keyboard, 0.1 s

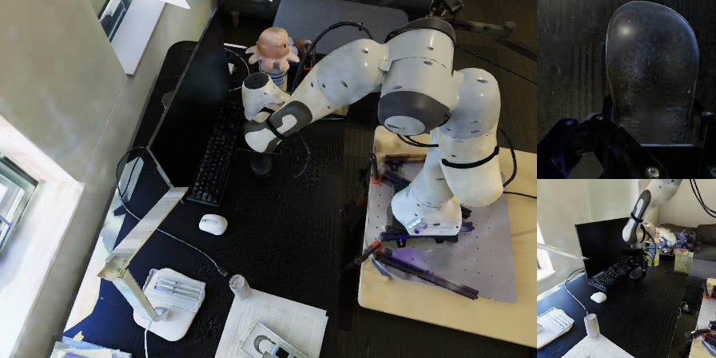R -12 1029 638, 4 100 -4, -98 5 19, 67. Camera 1102, 1 89 46, 100 -1 0

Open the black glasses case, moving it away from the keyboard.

> d3 r1 s9 k1 e4 l2 x40
